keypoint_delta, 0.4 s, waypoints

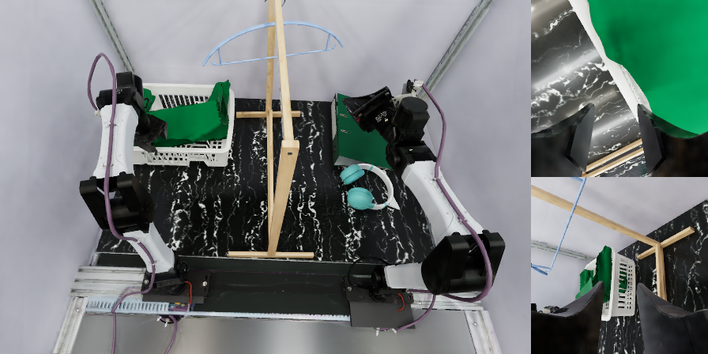R 250 585 571, -32 16 94, 56 83 5, 36. L -325 710 527, -19 93 30, 41 -20 89, 47. Camera 918, 1 87 50, 100 -2 0

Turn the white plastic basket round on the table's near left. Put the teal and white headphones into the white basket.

R548543483491553489504529487 L506517513470499492509501490
